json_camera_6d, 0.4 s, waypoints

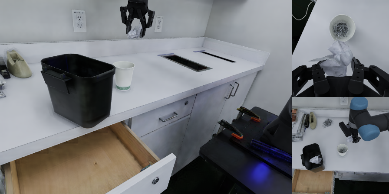R -42 -259 668, -11 87 49, -93 -27 27, 47. Camera 329, 11 -87 -49
{"arm": {"position": [-0.042, -0.259, 0.668], "rotation": [-0.361, 0.421, -0.832, -0.926, -0.269, 0.266], "gripper": 0.047}}

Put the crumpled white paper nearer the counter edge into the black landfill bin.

{"arm": {"position": [-0.143, -0.191, 0.529], "rotation": [-0.107, 0.478, -0.872, -0.989, -0.144, 0.042], "gripper": 0.006}}
